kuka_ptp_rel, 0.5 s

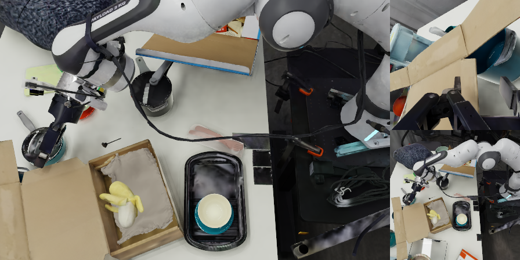R joints -5 61 16 -65 72 133 124, 848 226 126, 40 83 -40, 33 -53 -78, 51. Camera 438 498 854, 6 -46 -89, -100 -7 -3

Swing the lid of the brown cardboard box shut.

PTP_REL {A1 -0.30, A2 1.60, A3 0.90, A4 1.06, A5 1.35, A6 0.16, A7 0.39}
GRIP(50.2)
